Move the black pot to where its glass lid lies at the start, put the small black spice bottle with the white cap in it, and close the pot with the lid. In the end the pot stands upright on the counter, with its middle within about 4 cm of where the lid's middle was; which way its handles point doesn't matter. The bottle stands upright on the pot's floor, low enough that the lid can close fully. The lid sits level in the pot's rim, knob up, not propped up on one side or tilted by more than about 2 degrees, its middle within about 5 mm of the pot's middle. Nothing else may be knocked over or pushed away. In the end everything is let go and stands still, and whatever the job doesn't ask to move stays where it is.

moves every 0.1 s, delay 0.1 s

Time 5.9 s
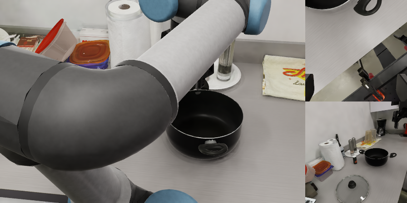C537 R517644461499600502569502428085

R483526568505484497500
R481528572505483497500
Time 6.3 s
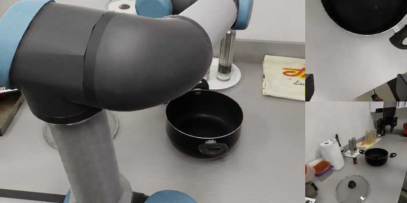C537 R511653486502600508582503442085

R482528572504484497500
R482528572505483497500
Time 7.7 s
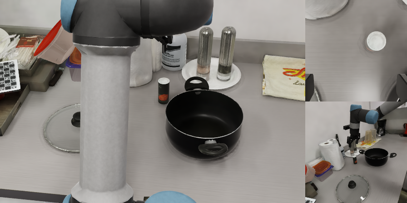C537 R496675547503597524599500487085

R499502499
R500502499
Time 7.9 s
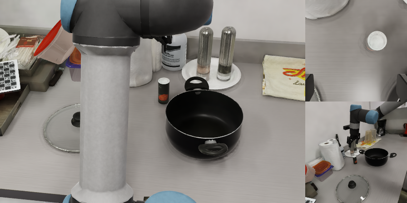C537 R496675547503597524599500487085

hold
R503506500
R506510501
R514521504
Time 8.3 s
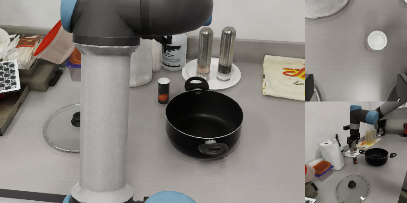C537 R496676547503597524599500487085

R520529507
R526543511
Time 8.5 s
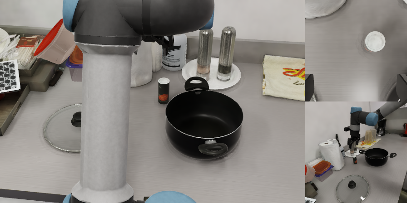C537 R499680548503597524599500487085

R527550513
R522548514
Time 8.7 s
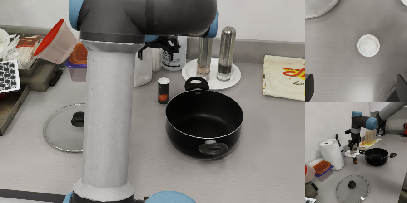C537 R503687550503597524599500487085

R516540513
R508526510
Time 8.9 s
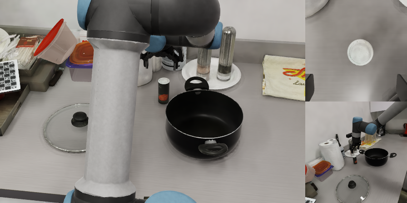C537 R507696552503597524599500487085

R505518508
R503507504
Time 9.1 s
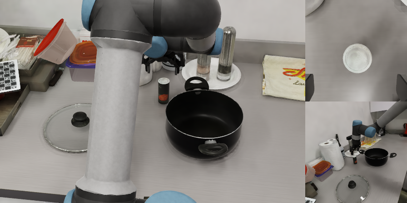C537 R508701554503597524599500487085

R502502503
R502499501
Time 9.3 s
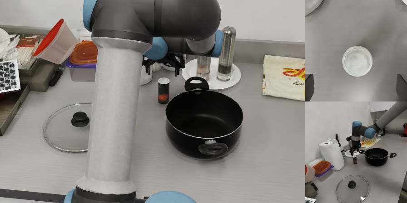C537 R508702555503597524599500487085

R502499501
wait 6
R501504503500500500481
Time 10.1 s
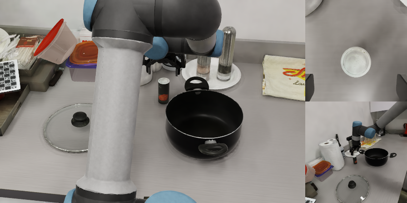C537 R508702555503597524599500487085

R501509505500500500481
R502521510500500500482
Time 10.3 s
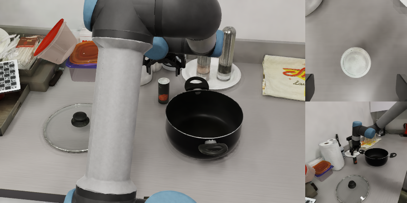C537 R508703555503597524599500487077

R503529512
R503535511
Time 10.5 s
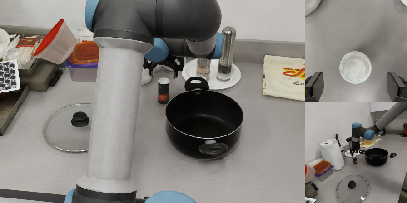C537 R509706557503597524599500487066

R502534507
R501527503
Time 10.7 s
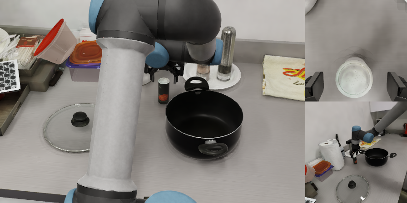C537 R509713559503597524599500487066

R501521501
R500510500
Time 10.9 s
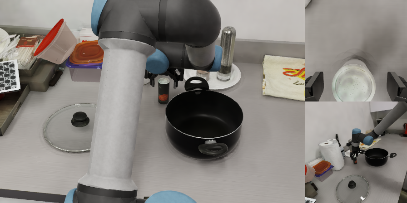C537 R510717559503597524599500487066

R500506500
R500501499500500500460
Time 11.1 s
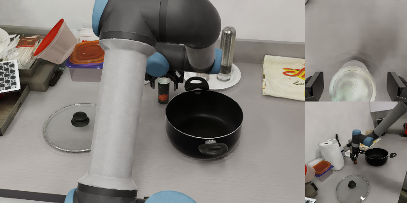C537 R510719559503597524599500487066

R500501499500500500460
R499501499500500500460
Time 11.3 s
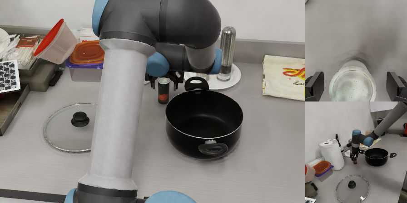C537 R510719559503597524599500487058

R499500500500500500460
R500500500500500500462
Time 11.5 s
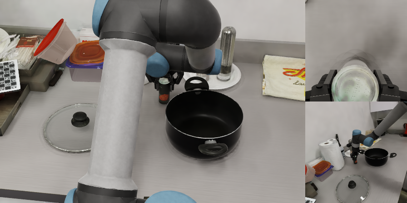C537 R510719559503597524599500487038

R500500500500500500463
R500493500500500500463
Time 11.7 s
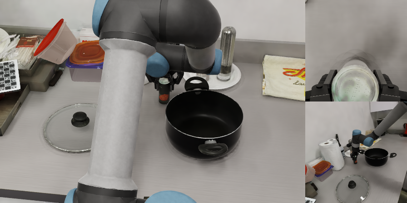C537 R510719559503597524599500487038

R500485499
R501464498
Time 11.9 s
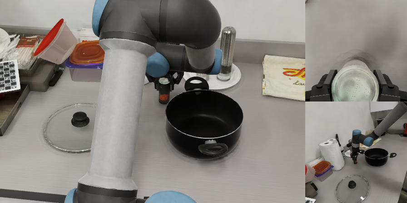C537 R510718559503597524599500487038

R501448498
R502430497
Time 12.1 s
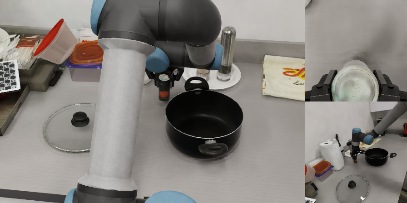C537 R510713559503597524599500487038

R503424497
R508433490
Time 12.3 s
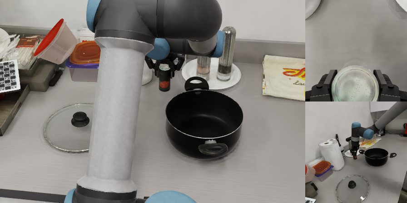C537 R510701558503597523599500487038

R512447482
R522471463
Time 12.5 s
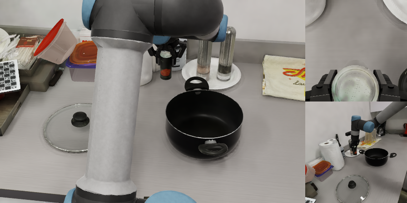C537 R511690556503597524599500487038

R529484449
R537496436
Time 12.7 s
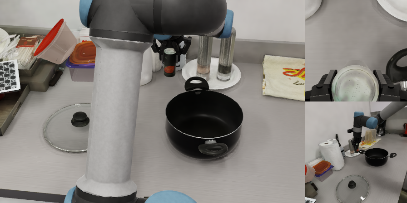C537 R515685549503597524599500487038

R538496434
R540498432
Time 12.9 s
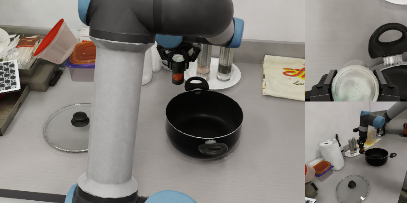C537 R520685541503597524599500487038

R539498432
R536498437
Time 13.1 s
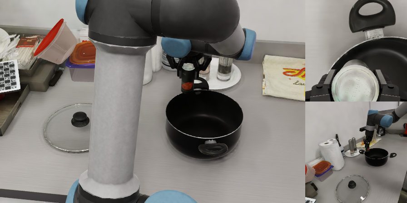C537 R528685525503597524599500487038

R532498442
R523497460
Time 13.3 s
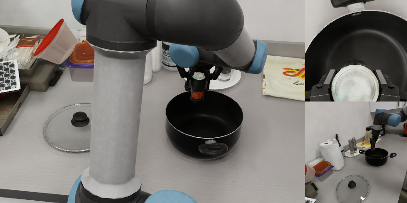C537 R535686514503597524599500487038

R516498473
R507498489
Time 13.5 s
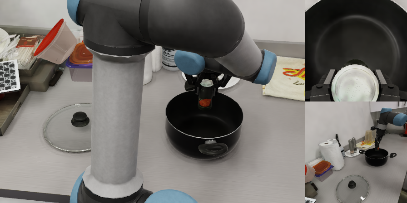C537 R539685506503597524599500487038

R503499495
R500498500
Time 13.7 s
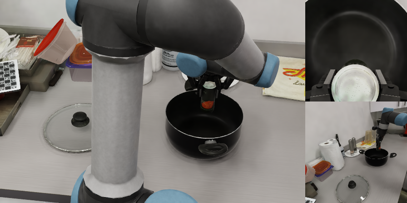C537 R540685504503597524599500487038

R500498500
R500498500
R500498500
hold
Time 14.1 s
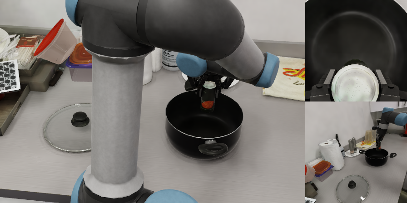C537 R540685504503597524599500487038

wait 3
R500507500
R500514500
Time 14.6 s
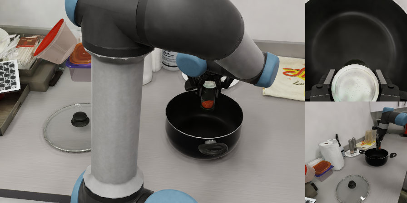C537 R540685504503597524599500487038

R499533499
R499548499
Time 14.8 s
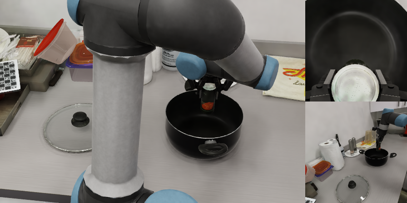C537 R540687504504597525599500487038

R499559499
R499559500
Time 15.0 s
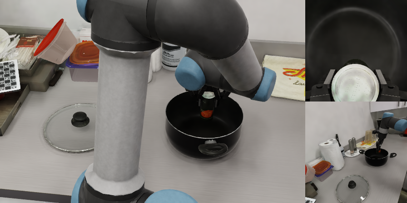C537 R540697504504597525599500487038

R499552499
R499545499
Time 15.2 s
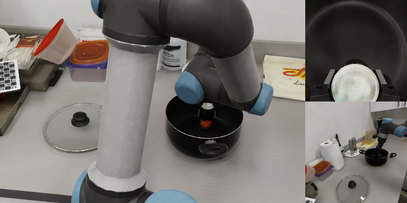C537 R540704504504597525599500487038

R499532499
R499524499
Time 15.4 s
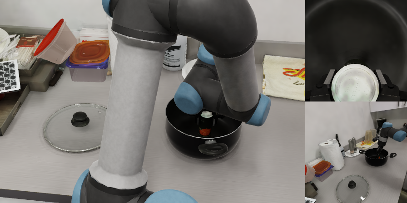C537 R540713504504597525599500487038

R499512499
R499507499
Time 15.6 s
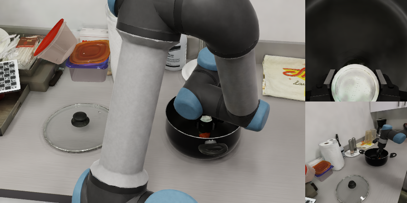C537 R540717505504597525599500487038

R499503499499500501527
R499502499499500501527
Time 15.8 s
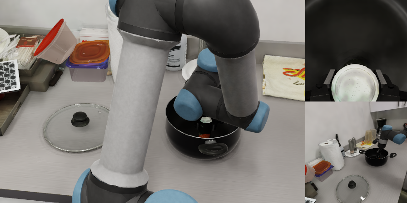C537 R540717504504597525599500487038

R499502499499500500527
R500501500500500500521
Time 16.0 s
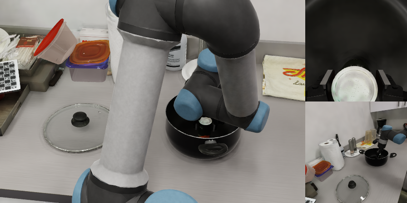C537 R539718504503597524599500487049

R500501500500500500510
hold
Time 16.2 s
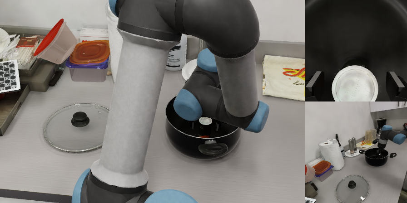C537 R540718504503597524599500487065

hold
R500494500
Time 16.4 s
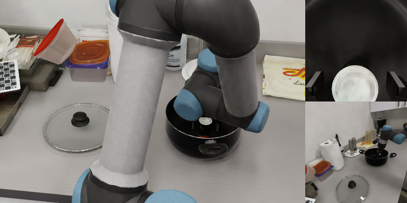C537 R540718504503597524599500487065

R500487500
R500466500
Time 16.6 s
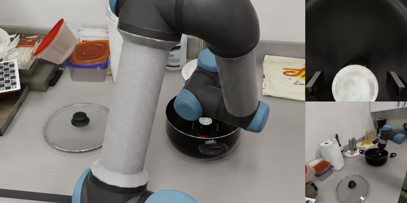C537 R539717504503597524599500487065

R500450501
R491440503
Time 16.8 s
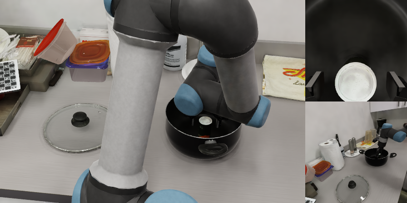C537 R539714504503597524599500487065

R482443505
R461459508498500500500
